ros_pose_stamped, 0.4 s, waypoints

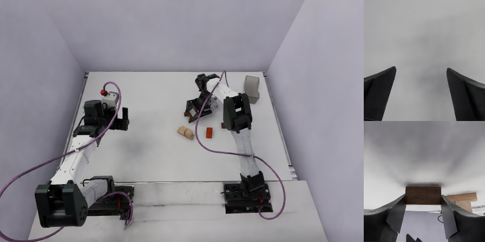R 408 -72 23, -16 28 -95, -89 -46 2, 60. L 306 277 154, 76 -20 -61, -22 -97 5, 91. Camera -177 15 940, 51 -4 -86, -2 -100 3
right_pose: {position: {x: 0.4085, y: -0.0716, z: 0.0230}, orientation: {x: -0.843, y: 0.514, z: 0.141, w: 0.077}}
right_gripper: {position: 0.0597}
left_pose: {position: {x: 0.3061, y: 0.2768, z: 0.1540}, orientation: {x: 0.893, y: -0.091, z: 0.434, w: 0.070}}
left_gripper: {position: 0.0908}

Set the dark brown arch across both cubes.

right_pose: {position: {x: 0.4049, y: -0.0747, z: 0.0814}, orientation: {x: -0.878, y: 0.476, z: -0.049, w: 0.018}}
right_gripper: {position: 0.0188}
left_pose: {position: {x: 0.3062, y: 0.2768, z: 0.1541}, orientation: {x: 0.893, y: -0.091, z: 0.435, w: 0.070}}
